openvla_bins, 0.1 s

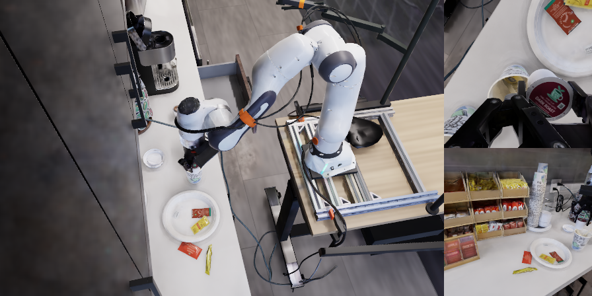R -102 66 1505, -1 58 82, -68 60 -43, 50. Camera 1484, 0 -56 -83

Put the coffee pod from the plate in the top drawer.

140 114 141 128 124 121 30
